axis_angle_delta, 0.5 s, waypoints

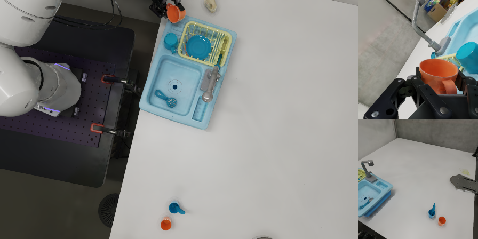R 344 335 178, 75 -65 -7, -45 -44 -78, 56. Camera 434 -72 1053, -1 6 -100, 98 20 0

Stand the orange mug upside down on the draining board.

position: 0.2 -0.6 0.8; rotation: 0.76 -0.65 -0.06 67.2; gripper: 1.6
